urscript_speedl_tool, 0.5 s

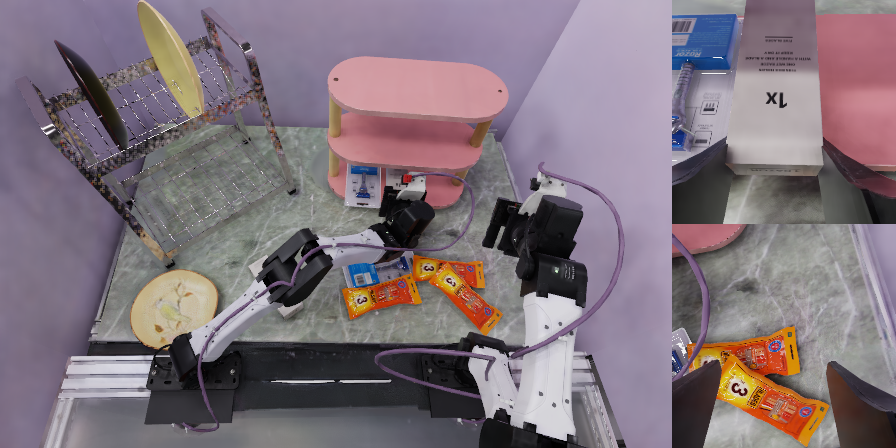R 374 696 405, 19 59 79, 97 0 -24, 74. L 187 873 622, 4 18 98, 100 5 -5, 55. Camera 941, 2 85 52, 100 -2 0

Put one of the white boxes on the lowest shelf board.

speedl(in_tool([0.000, 0.000, 0.000, 0.00, 0.00, 0.00]), a=5) # right
rq_move(35) # right
speedl(in_tool([-0.029, 0.000, 0.011, 0.00, -0.04, 0.00]), a=5) # left
rq_move(140) # left
